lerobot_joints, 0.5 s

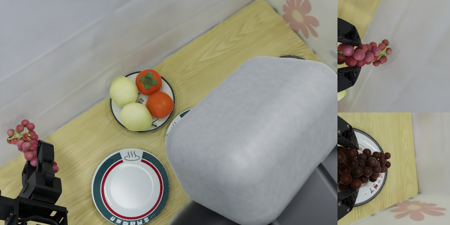R joints 64 -39 -17 -117 -44 1 2, 240 -404 39, 76 10 -64, 6 -99 -8, 74. L joints 34 18 21 -139 78 41 30, 387 263 170, 82 -15 -56, 23 -80 55, 37. Camera 65 112 1035, 27 -16 -95, -51 -86 0
{"right_j1.pos": 64.3, "right_j2.pos": -39.2, "right_j3.pos": -16.9, "right_j4.pos": -116.5, "right_j5.pos": -43.8, "right_j6.pos": 0.8, "right_j7.pos": 2.4, "right_grip.pos": 80, "left_j1.pos": 34.0, "left_j2.pos": 17.5, "left_j3.pos": 20.9, "left_j4.pos": -139.3, "left_j5.pos": 78.4, "left_j6.pos": 40.7, "left_j7.pos": 29.8, "left_grip.pos": 40}

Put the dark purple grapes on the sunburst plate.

{"right_j1.pos": 64.7, "right_j2.pos": -39.2, "right_j3.pos": -17.3, "right_j4.pos": -117.0, "right_j5.pos": -44.1, "right_j6.pos": 0.9, "right_j7.pos": 3.0, "right_grip.pos": 100, "left_j1.pos": 34.0, "left_j2.pos": 17.5, "left_j3.pos": 20.9, "left_j4.pos": -139.3, "left_j5.pos": 78.4, "left_j6.pos": 40.7, "left_j7.pos": 29.8, "left_grip.pos": 0}
